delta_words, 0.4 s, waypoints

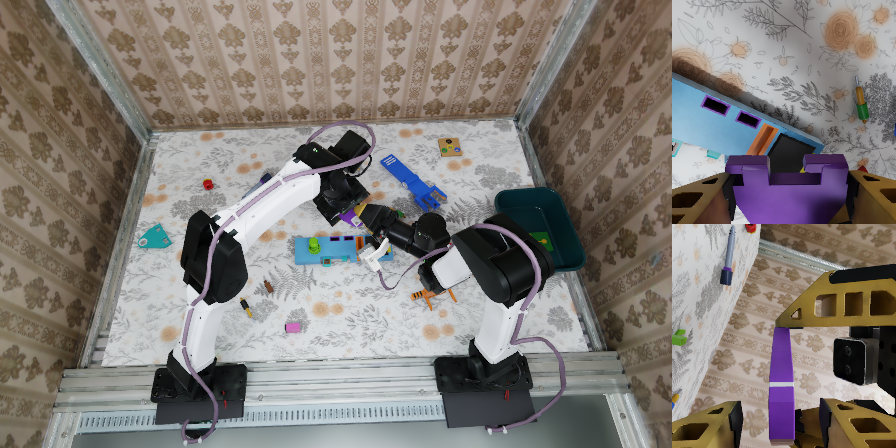R 37 799 482, -82 5 57, -21 -95 -23, 41. L 7 794 492, 21 95 22, 77 -29 56, 55. Camera 939, -2 87 49, 100 2 0

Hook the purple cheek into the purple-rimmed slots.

R right 0 tipnear 1 close 41 L right 0 close 13
